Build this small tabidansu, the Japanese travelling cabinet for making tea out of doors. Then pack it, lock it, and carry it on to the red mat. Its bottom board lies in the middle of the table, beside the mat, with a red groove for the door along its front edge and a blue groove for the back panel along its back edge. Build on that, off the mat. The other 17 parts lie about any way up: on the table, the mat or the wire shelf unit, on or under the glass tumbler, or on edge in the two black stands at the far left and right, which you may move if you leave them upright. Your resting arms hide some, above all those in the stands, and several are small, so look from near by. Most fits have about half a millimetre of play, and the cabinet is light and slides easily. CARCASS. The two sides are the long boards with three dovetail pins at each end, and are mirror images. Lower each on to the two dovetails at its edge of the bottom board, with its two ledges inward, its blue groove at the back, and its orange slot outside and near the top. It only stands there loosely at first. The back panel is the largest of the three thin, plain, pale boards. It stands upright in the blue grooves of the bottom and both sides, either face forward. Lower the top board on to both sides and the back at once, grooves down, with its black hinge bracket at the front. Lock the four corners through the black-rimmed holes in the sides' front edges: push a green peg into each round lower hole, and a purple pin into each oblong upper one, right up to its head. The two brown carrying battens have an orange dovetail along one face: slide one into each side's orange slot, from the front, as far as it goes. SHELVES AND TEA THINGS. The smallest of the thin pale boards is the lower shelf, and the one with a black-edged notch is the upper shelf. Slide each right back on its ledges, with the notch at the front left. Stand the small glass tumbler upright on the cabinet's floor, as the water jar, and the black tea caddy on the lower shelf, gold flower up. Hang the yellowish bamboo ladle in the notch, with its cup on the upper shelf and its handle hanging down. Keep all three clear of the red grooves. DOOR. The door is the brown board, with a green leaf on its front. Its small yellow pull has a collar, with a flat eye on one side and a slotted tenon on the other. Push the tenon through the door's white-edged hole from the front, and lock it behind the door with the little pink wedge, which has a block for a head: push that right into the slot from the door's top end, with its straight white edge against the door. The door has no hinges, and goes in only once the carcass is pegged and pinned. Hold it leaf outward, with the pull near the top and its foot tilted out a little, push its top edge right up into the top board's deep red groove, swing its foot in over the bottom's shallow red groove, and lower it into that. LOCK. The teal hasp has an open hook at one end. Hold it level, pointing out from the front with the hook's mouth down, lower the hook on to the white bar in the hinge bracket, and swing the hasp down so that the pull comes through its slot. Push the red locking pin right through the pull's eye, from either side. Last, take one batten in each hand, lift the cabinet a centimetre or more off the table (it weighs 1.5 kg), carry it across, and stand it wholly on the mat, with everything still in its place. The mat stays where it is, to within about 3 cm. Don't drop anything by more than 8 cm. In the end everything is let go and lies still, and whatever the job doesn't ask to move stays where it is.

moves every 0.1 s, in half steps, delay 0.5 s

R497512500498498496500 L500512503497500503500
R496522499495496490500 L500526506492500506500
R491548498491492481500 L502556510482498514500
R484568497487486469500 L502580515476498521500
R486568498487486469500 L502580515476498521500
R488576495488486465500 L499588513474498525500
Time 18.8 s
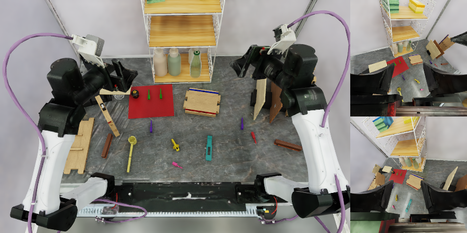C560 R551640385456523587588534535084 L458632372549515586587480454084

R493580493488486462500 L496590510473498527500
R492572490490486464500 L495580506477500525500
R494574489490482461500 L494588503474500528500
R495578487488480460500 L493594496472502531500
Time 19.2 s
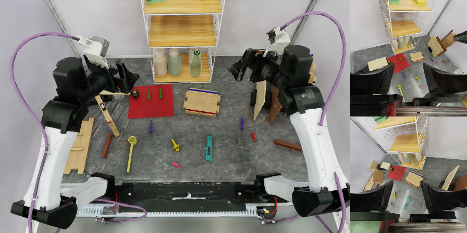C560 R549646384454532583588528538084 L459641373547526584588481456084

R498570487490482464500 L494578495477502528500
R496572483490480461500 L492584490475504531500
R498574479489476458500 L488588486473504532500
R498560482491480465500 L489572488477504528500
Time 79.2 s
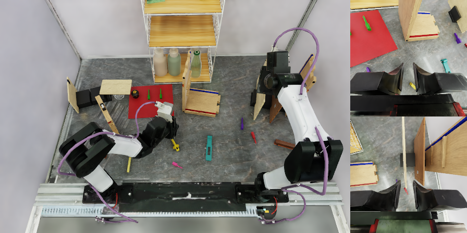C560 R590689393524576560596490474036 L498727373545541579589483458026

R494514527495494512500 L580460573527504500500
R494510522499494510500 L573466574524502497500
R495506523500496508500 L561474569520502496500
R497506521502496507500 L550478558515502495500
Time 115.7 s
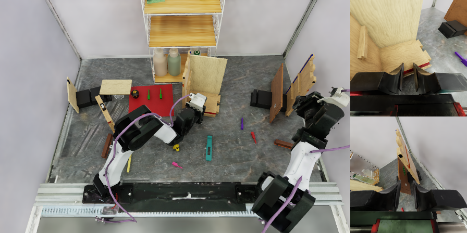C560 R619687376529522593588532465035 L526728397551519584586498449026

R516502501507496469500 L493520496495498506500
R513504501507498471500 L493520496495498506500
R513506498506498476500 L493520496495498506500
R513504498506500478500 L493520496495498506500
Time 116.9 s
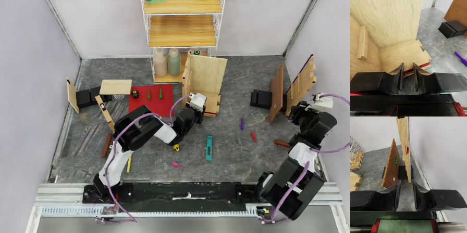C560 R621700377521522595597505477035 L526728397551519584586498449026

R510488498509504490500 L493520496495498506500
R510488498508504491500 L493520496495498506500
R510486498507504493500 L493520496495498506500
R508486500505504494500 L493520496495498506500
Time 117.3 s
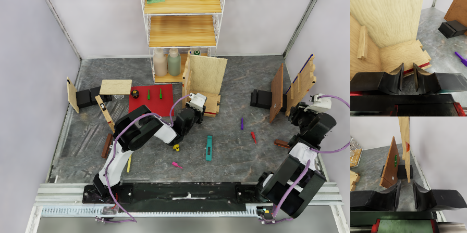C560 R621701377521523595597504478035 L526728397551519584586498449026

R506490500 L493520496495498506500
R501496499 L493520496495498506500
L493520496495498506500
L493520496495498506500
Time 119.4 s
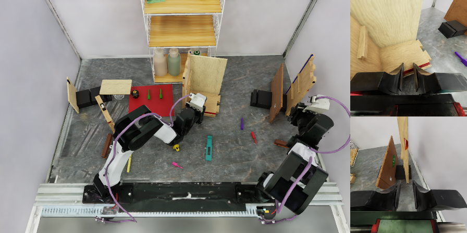C560 R622706379522523595597502477035 L526728397551519584586498449026

R515468538510502495500 L493520496495498506500
R515470538510500495500 L493520496495498506500
R513470536510500495500 L493520496495498506500
R512470535511500497500 L493520496495498506500
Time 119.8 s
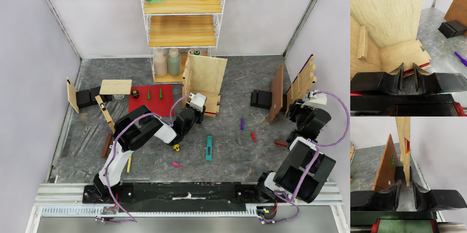C560 R624706384523523595597500476035 L526728397551519584586498449026

R510468533511500497500 L493520496495500506500
R510468531510500498500 L493520496495498506500
R510466525510500498500 L493520496495498506500
R510466522510500498500 L493520496495498506500
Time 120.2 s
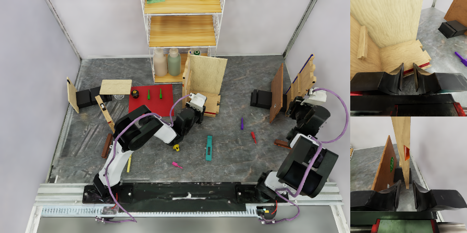C560 R625706387524523594597500476035 L526728397551519584586498449026

R507470520508500497500 L493520496495498506500
R507470520508500497500 L493520496495498506500
R507470520508500497500 L493520496495498506500
R505474518507498498500 L493520496495498506500
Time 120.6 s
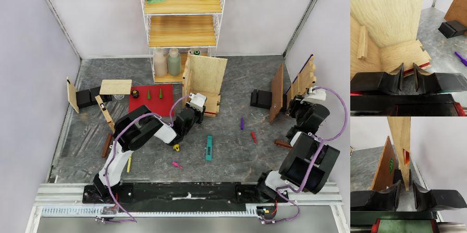C560 R625706389524523594597500475035 L526728397551519584586498449026

R503484511 L493520496495498506500
R500496506 L493520496495498506500
L493520496495498506500
L493520496495498506500
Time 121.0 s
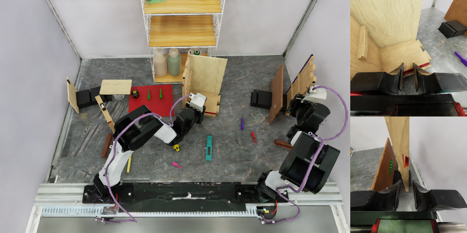C560 R626704390524521595597499475035 L526728397551519584586498449026

L493520496495498506500
L493520496495498506500
L493520496495498506500
R499500499500500500465 L493520496495498506500
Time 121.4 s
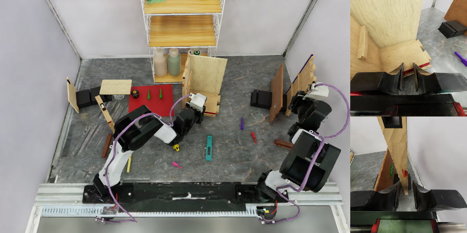C560 R626702391525519595597499475035 L526728397551519584586498449026

R500500500500500500465 L493520496495498506500
R500500500500500500478 L493520496495498506500
R501500499501502499489 L493520496495498506500
R501500499501502499488 L493520496495498506500
R501500499501502499488 L493520496495498506500
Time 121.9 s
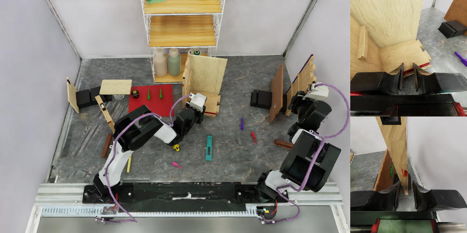C560 R626702391524519595597499475022 L526728397551519584586498449026

L493520496495498506500
L493520496495498506500
L493520496495498506500
L493520496495498506500
L493520496495498506500
L493520496495498506500
L493520496495498506500
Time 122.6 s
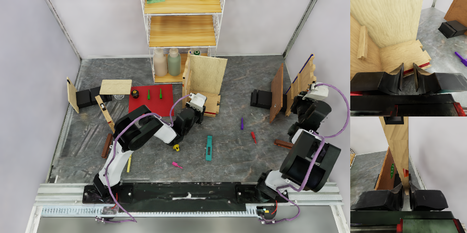C560 R626702392524519595597500476012 L526728397551519584586498449026

L493520496495498506500
L493520496495498506500
L493520496495498506500
L493520496495498506500
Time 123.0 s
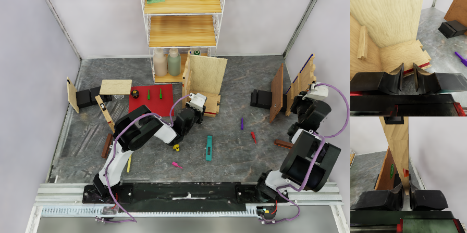C560 R626702392524519595597500476012 L526728397551519584586498449026

L493520496495498506500
L493520496495498506500
L493520496495498506500
L493520496495498506500
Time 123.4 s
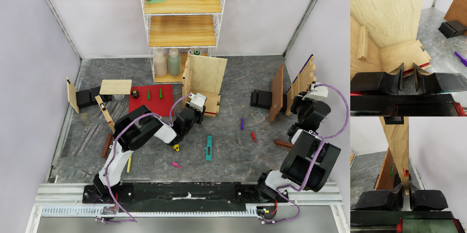C560 R626702391524518595597500475012 L526728397551519584586498449026

L493520496495498506500
L493520496495498506500
L493520496495498506500
R501498499 L493520496495498506500
R501496499 L493520496495498506500
R501486499 L493520496495498506500
R501478499 L493520496495498506500
R499460499 L493520496495498506500
R497442500500500497490 L493520496495498506500
R493414505504502493490 L493520496495498506500
R489390509509504487490 L493520496495498506500
R481366512516506479490 L493520496495498506500
R474356511519506476490 L493520496495498506500
R467356510521510471490 L493520496495498506500
R465360506521514468490 L493520496495498506500
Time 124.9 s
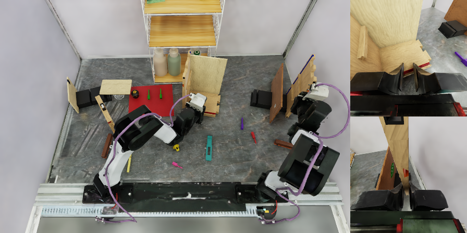C560 R625701390525521594597500474012 L526728397551519584586498449026

R462366506524518465490 L493520496495498506500
R465368506527518465490 L493520496495498506500
R467374510531518466490 L493520496495498506500
R468372511535518467490 L493520496495498506500
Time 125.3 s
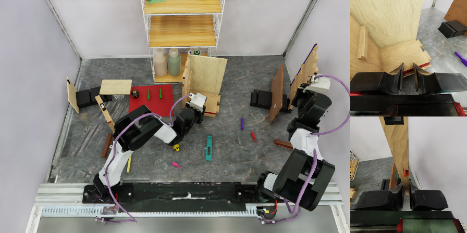C560 R620683391530511595595493471012 L526728397551519584586498449026

R460382518538514470490 L493520496495498506500
R450394522538510475490 L493520496495498506500
R439426528533504484490 L493520496495498506500
R433452529525500493490 L493520496495498506500
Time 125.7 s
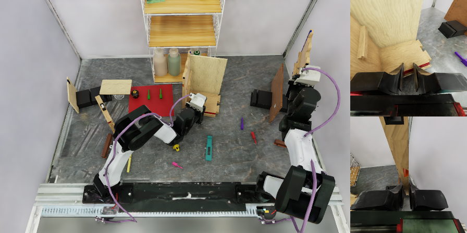C560 R612672393534500594592482466012 L526728397551519584586498449026

R451464518520500496490 L493520496495498506500
R450482514514498502490 L493520496495498506500
R447496511509496505490 L493520496495498506500
R436512514505492510490 L493520496495498506500
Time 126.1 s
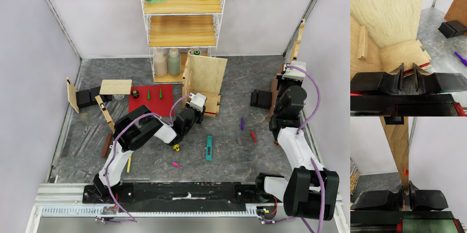C560 R602663397536485592589476462012 L526728397551519584586498449026

R425530511498488511490 L493520496495498506500
R427542506494488516490 L493520496495498506500
R425546502491488519490 L493520496495498506500
R449532502494492516490 L493520496495498506500
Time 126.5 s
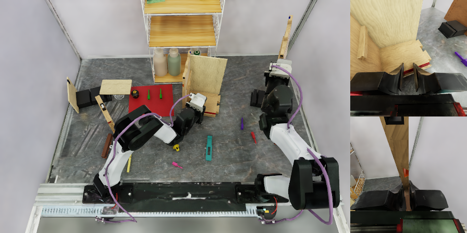C560 R593662400535480591590479461012 L526728397551519584586498449026

R448540498488492516490 L493520496495498506500
R444550493482492516490 L493520496495498506500
R434562489478490518490 L493520496495498506500
R424570482475488518490 L493520496495498506500
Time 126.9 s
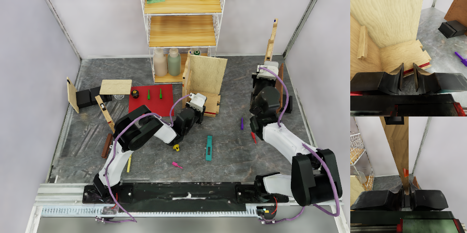C560 R581668401530485594593483468012 L526728397551519584586498449026

R428574478473490518490 L493520496495498506500
R439570477474494517490 L493520496495498506500
R439572475474494517490 L493520496495498506500
R445570474475496515490 L493520496495498506500
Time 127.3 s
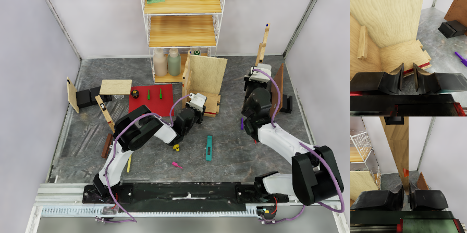C560 R572672400527491596595489472012 L526728397551519584586498449026

R457560479478498512490 L493520496495498506500
R462558482479498508490 L493520496495498506500
R471552487483500506490 L493520496495498506500
R471546490486500506490 L493520496495498506500
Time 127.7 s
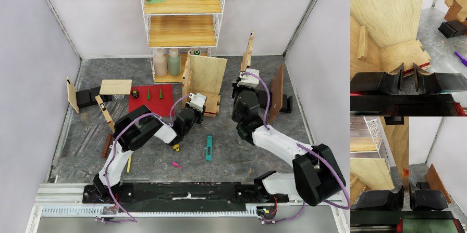C560 R561681397522503597597495478012 L526728397551519584586498449026

R477536493489500503490 L493520496495498506500
R484532494490500502490 L493522496495498506500
R487526496493500502490 L493520496495498506500
R487526496493500502490 L493520496495498506500
